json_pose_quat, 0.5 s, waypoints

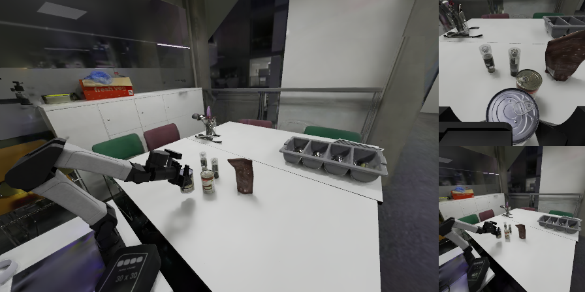R 349 -14 126, 88 12 -46, 12 -99 -2, 70. Camera 27 -586 586, 65 64 -41, 68 -73 -6
{"arm": {"position": [0.349, -0.014, 0.126], "rotation": [0.039, -0.853, -0.047, -0.519], "gripper": 0.070}}

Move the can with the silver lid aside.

{"arm": {"position": [0.399, 0.048, 0.136], "rotation": [0.008, -0.837, -0.015, -0.547], "gripper": 0.029}}
